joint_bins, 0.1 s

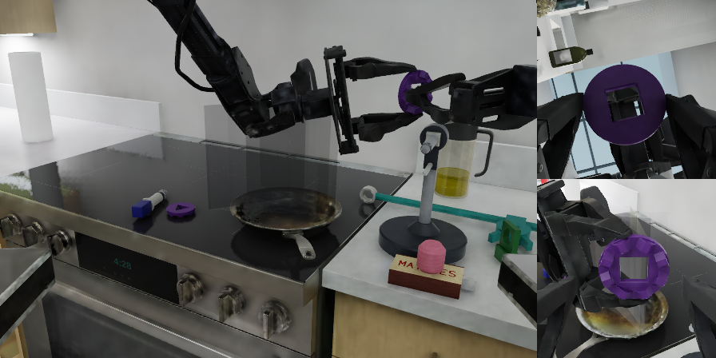R joints -12 9 75 -44 -87 3, 313 -205 303, 85 52 1, 52 -85 1, 75. L joints -36 48 -3 62 -81 -118, 349 -183 296, -13 -97 21, -12 22 97, 58. Camera -290 7 397, 94 0 -33, 0 -100 0

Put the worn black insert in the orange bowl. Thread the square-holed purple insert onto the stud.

128 128 128 128 128 128 246 128 128 128 128 128 128 146
